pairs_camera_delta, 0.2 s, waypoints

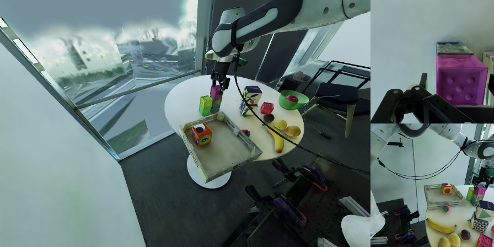R 188 -194 697, 1 70 72, 33 68 -66, 80. Camera 516, -1 -69 -72

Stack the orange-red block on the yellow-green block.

position x=+1 y=-2 z=-1 rotation rx=-0.2 ry=-0.1 rz=+0.0 grip=+1
